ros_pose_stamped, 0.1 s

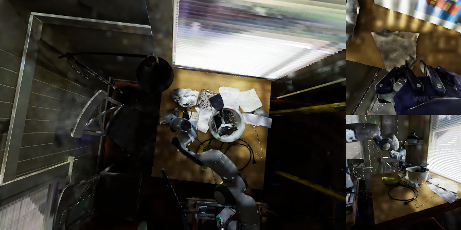R 659 472 35, 6 30 -95, -98 -18 -12, 40. Camera 622 448 1380, 8 0 -100, 6 -100 0
pose: {position: {x: 0.6590, y: 0.4722, z: 0.0350}, orientation: {x: -0.765, y: 0.625, z: 0.074, w: 0.138}}
gripper: {position: 0.0397}

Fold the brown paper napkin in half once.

pose: {position: {x: 0.6573, y: 0.4667, z: 0.0262}, orientation: {x: -0.760, y: 0.629, z: 0.072, w: 0.146}}
gripper: {position: 0.0394}
